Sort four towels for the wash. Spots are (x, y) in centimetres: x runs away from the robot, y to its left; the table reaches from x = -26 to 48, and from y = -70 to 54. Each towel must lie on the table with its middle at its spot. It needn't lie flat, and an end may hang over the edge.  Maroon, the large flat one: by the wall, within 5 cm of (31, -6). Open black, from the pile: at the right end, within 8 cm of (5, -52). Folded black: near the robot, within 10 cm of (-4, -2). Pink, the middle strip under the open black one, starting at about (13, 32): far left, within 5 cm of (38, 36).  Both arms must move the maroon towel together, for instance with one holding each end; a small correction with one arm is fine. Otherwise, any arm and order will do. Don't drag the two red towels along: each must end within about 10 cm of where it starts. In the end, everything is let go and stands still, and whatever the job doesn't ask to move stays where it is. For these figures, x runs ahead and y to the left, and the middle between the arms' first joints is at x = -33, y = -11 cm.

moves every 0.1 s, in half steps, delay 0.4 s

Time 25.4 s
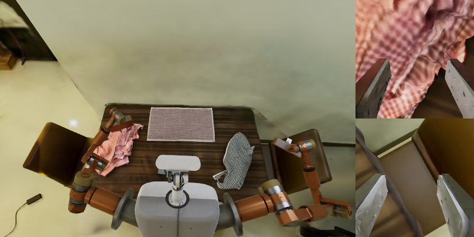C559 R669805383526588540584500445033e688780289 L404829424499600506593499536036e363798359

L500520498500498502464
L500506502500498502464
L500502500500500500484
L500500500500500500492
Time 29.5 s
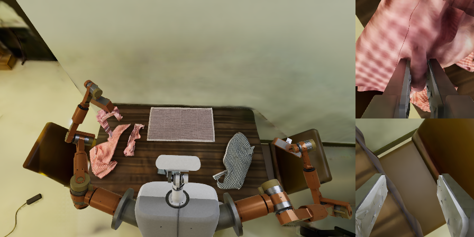C559 R669805383526588540584500445033e688780289 L381777440500600506580503441008e349759382

L475540591506560506492
L531562556502532502492
L577578524
L606578504e556556507
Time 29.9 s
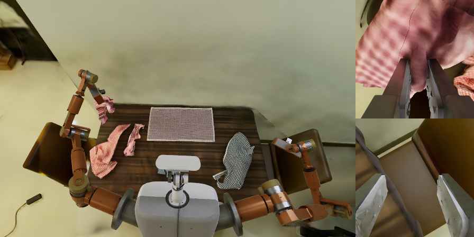C559 R669805383526588540584500445033e688780289 L369780460500600508548507413008e348751385

L612568496e560556505
L618560492
L618556492
L612558492
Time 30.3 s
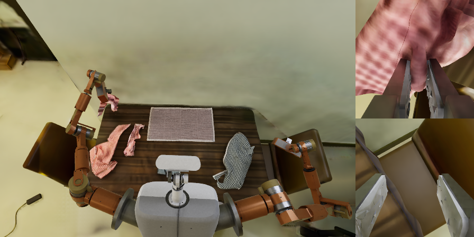C559 R669805383526588540584500445033e688780289 L380795471500599510530510405009e358753389

L602564493
L592566493
L586568496
L524562499
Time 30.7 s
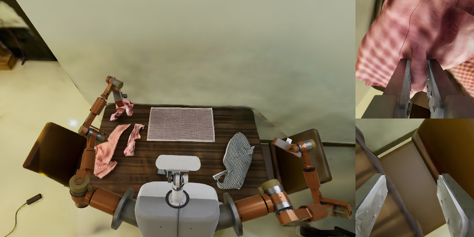C559 R669805383526588540584500445033e688780289 L405807470501599510530509405009e371762390

L464554500e485530481
L438550501e473528479
L442552501
L456556500
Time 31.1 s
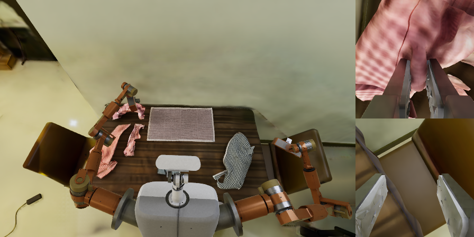C559 R669805383526588540584500445033e688780289 L420819469501599510529510405009e379767390

L466560500
L474554501
L478548499
L490526501500500500528
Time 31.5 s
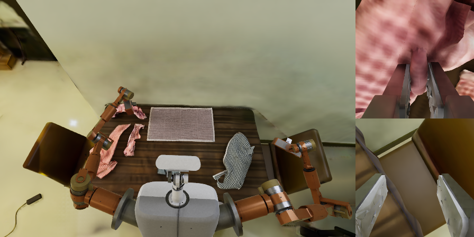C559 R669805383526588540584500445033e688780289 L409830469501599510529510405009e376772386

L498508500500500500528
L500500500502500500515
hold
hold
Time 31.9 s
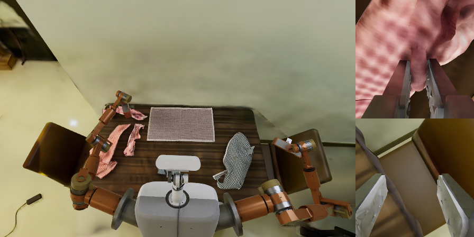C559 R669805383526588540584500445033e688780289 L403841469501600510530509405021e374775384

hold
hold
hold
hold
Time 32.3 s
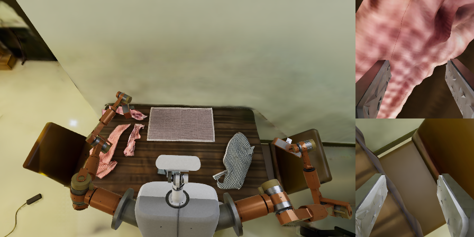C559 R669805383526588540584500445033e688780289 L404841470501599511529510405036e374776383

hold
hold
L500478498
L500456498
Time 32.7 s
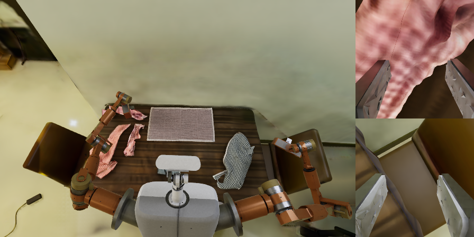C559 R669805383526588540584500445033e688780289 L404841470501599511529510405036e373776383

L491424486
L483402475
L470402462500500500510
L463408450500500500510
L468432460500500500506
L476456471
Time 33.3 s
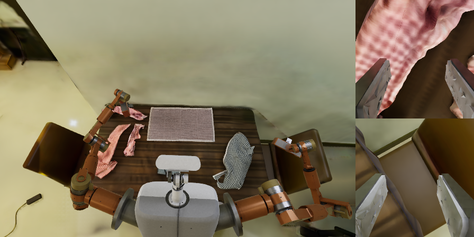C559 R669805383526588540584500445033e688780289 L402827466501599511530510405036e368773383

L489480487
L496494498e504506498
L500500500
hold
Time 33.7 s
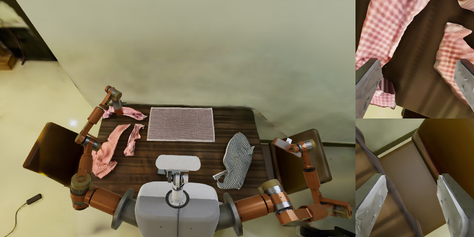C559 R669805383526588540584500445033e688780289 L396812459501599511530510405049e360771382

hold
hold
hold
hold
